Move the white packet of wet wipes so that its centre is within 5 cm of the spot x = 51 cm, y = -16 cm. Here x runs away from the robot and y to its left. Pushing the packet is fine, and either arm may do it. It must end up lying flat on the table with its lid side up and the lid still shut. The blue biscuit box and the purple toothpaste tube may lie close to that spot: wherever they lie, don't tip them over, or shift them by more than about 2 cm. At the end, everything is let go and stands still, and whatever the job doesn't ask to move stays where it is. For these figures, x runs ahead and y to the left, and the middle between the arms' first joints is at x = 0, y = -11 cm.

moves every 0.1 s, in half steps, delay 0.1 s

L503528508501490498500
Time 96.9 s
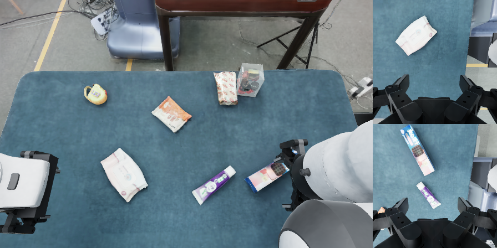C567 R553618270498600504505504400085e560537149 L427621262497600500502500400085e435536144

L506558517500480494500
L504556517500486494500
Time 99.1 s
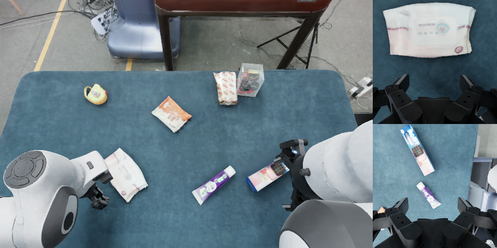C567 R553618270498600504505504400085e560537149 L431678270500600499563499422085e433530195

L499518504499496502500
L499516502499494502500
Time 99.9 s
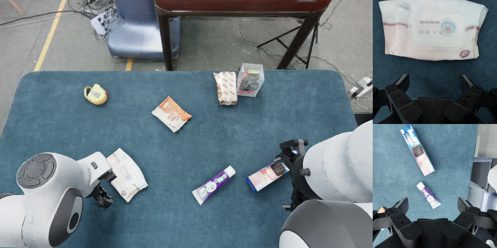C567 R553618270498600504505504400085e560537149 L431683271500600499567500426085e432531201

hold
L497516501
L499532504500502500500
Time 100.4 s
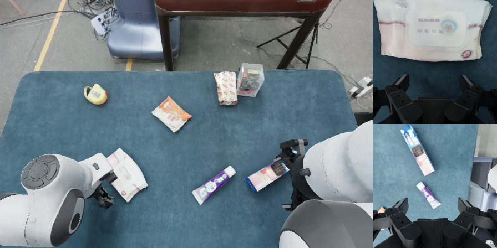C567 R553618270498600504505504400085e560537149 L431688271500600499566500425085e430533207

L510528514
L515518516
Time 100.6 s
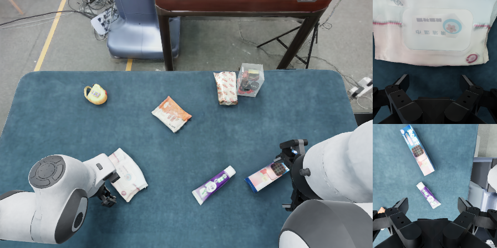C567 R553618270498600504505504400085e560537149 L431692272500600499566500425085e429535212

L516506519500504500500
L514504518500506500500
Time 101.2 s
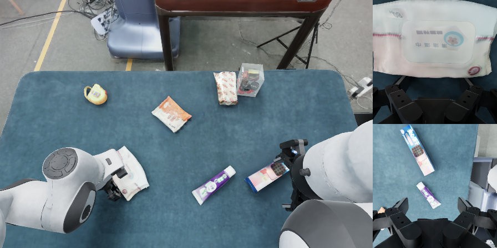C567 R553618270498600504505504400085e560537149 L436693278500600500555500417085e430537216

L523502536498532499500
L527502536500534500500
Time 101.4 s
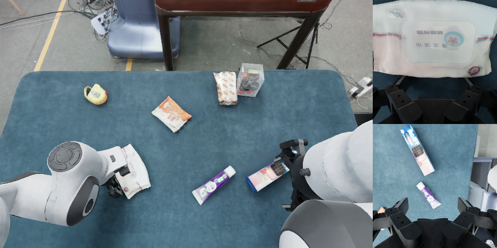C567 R553618270498600504505504400085e560537149 L438693282500600500545500411085e430538218

L538500536500536500500
L544500536500536500500
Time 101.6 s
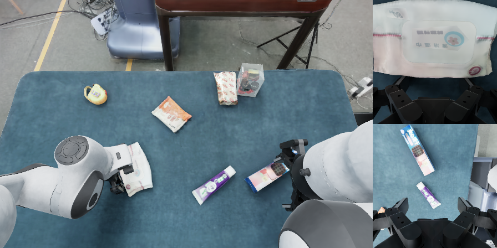C567 R553618270498600504505504400085e560537149 L441693286500600500533500406085e430539220

L556500532497534501500
L564502528497532501500
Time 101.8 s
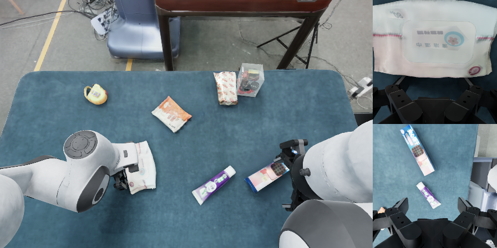C567 R553618270498600504505504400085e560537149 L447693289500600500520500402085e431540222

L570500518500520500500
L569500509500508500500
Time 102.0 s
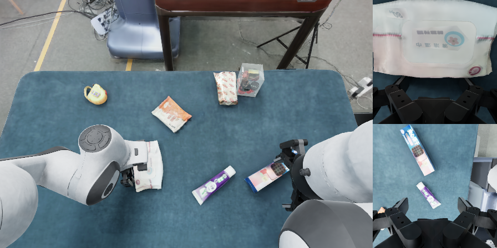C567 R553618270498600504505504400085e560537149 L454693292500600500512500401085e433541224

L540502500
L545500500499492502500
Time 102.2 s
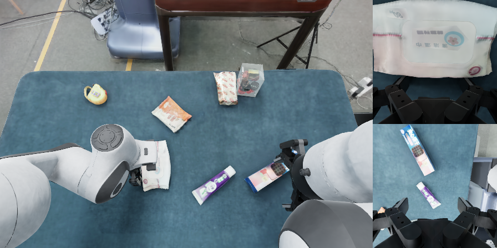C567 R553618270498600504505504400085e560537149 L460693291500600500511500401085e435542224

L552500498500482500500
L548500497500488500500
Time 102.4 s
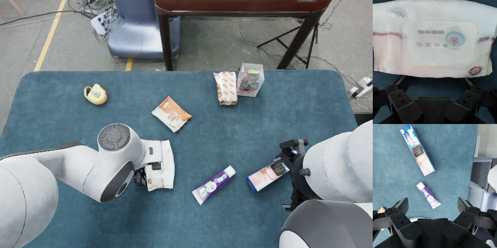C567 R553618270498600504505504400085e560537149 L464693291500600500517500402085e437542225

L553502496498484499500
L549502499499472502500
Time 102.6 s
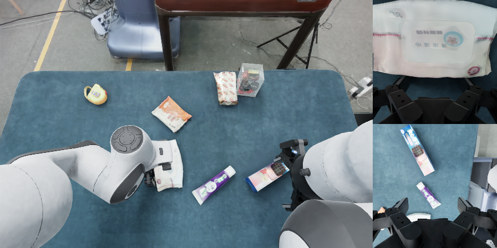C567 R553618270498600504505504400085e560537149 L469693291500600500522500403085e439543225

L543500499499480502500
L551500500499480502500
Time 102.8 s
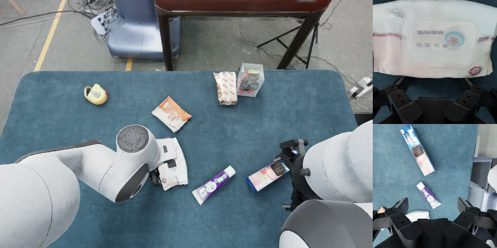C567 R553618270498600504505504400085e560537149 L474693291500600500529500404085e441543225

L543500505500468500500
L556502510500464500500
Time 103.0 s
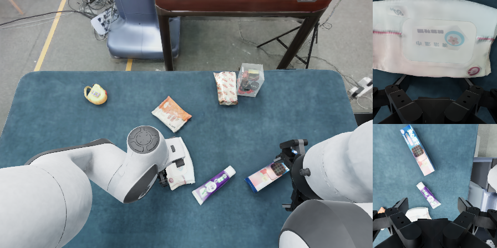C567 R553618270498600504505504400085e560537149 L479693291500600500541500409085e444544225

L562500506498468499500
L535498509499480502500
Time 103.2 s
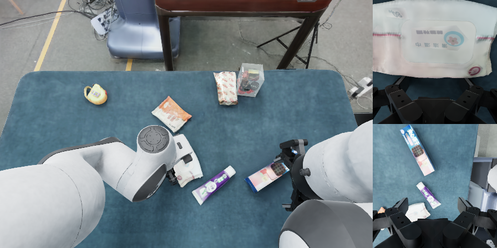C567 R553618270498600504505504400085e560537149 L486693291500600500552500415085e447545226

L520500514499484502500
L522502510500482500500
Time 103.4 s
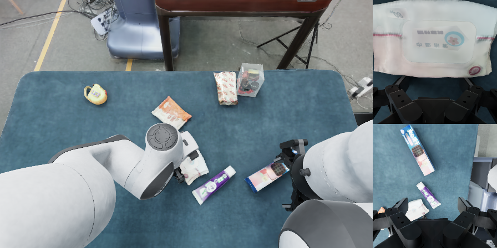C567 R553618270498600504505504400085e560537149 L488693293500600500557500418085e449546227

L528502511500484500500
L521500508500488500500
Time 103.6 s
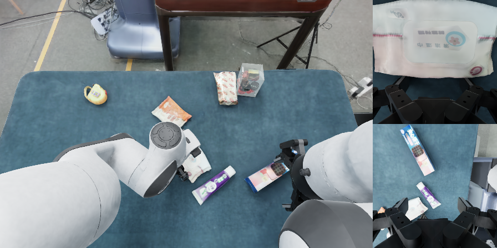C567 R553618270498600504505504400085e560537149 L491693294500600500562500421085e450546227

L514498508499490502500
L512500507500492500500
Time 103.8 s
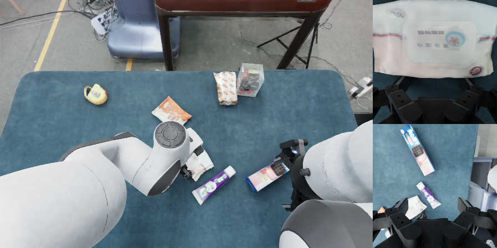C567 R553618270498600504505504400085e560537149 L492693294500600500565500424085e451547227

L514500508500492500500
L514502508498492499500
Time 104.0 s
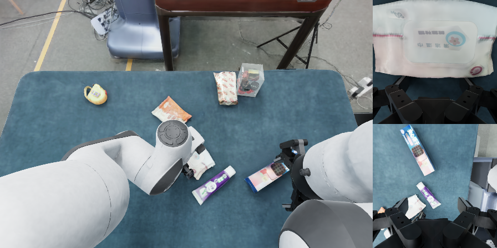C567 R553618270498600504505504400085e560537149 L493693295500600500567500426085e452547228

L514500509500492500500
L509500505
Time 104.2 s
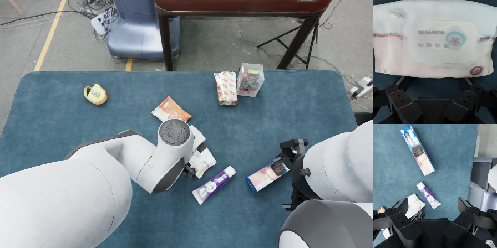C567 R553618270498600504505504400085e560537149 L495693296500600500569500428085e452548228

hold
hold
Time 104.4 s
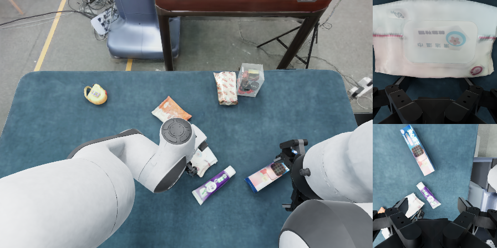C567 R553618270498600504505504400085e560537149 L495693296500600500569500428085e453548228

hold
hold
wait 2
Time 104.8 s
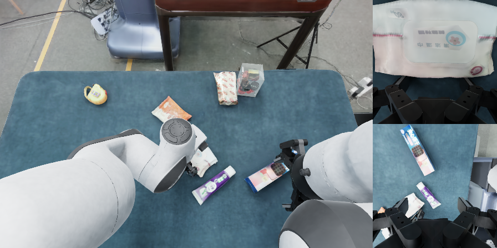C567 R553618270498600504505504400085e560537149 L495693296500600500569500428085e453548228

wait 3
L494484493
L488468487
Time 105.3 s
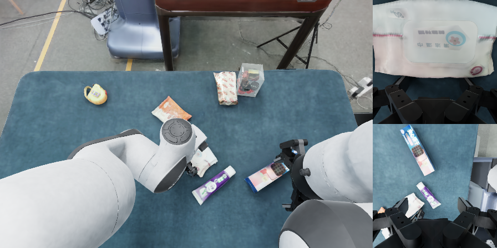C567 R553618270498600504505504400085e560537149 L495693296500600500570500428085e452547227

L486436486
L490418492
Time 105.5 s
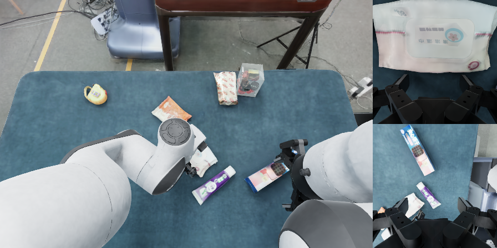C567 R553618270498600504505504400085e560537149 L494687294500600500570500428085e451544223

L500402500
L503398499
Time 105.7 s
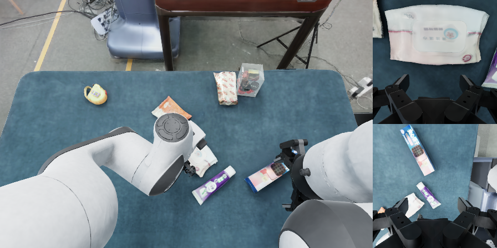C567 R553618270498600504505504400085e560537149 L493677295500600501570500428085e449539217

L504408500
L504420501
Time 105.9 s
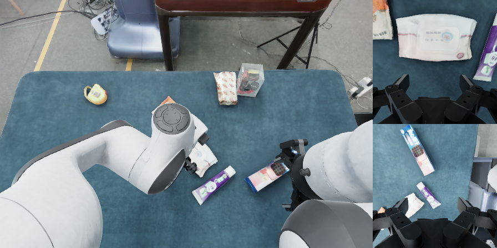C567 R553618270498600504505504400085e560537149 L494669295500600501570500428085e447537213

L501462503
L499492502
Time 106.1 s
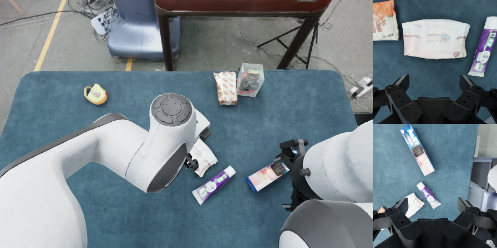C567 R553618270498600504505504400085e560537149 L494662295500600501570500428085e446535209

L498508499
hold
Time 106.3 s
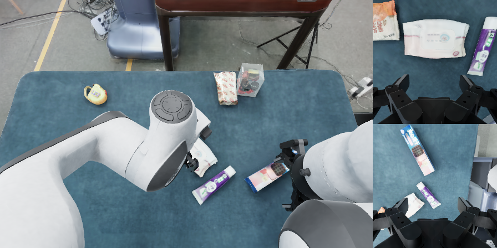C567 R553618270498600504505504400085e560537149 L494662295500600500570500428085e446535208

hold
hold
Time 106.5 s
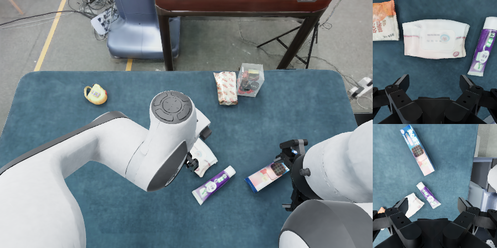C567 R553618270498600504505504400085e560537149 L495662295500600500570500428085e446535209

hold
hold
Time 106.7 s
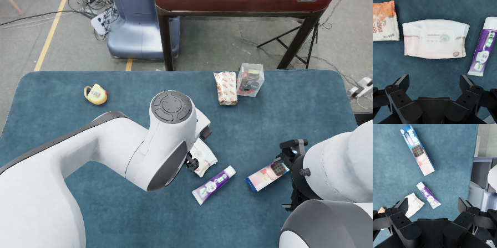C567 R553618270498600504505504400085e560537149 L494662295500600500569500428085e446535209

hold
hold
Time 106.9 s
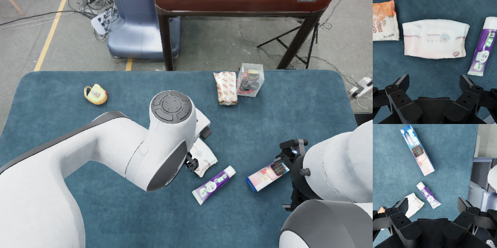C567 R553618270498600504505504400085e560537149 L494662295500600500569500428085e446535209

hold
hold
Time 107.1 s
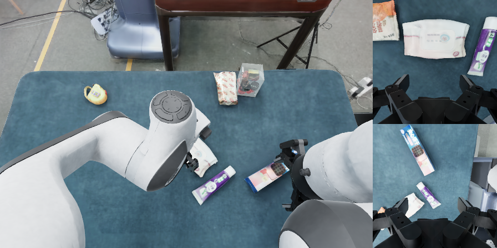C567 R553618270498600504505504400085e560537149 L494662295500600500569500428085e446535208

hold
hold
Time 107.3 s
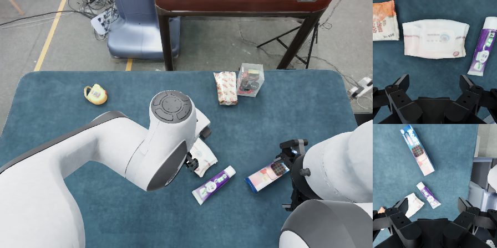C567 R553618270498600504505504400085e560537149 L494662295500600500569500428085e446535208

hold
hold
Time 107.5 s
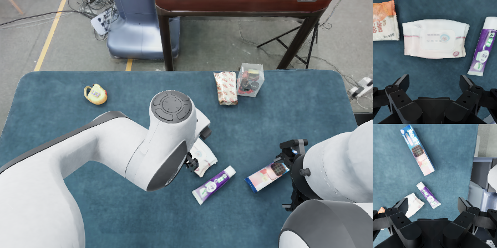C567 R553618270498600504505504400085e560537149 L494662295500600500569500428085e446535208

hold
hold
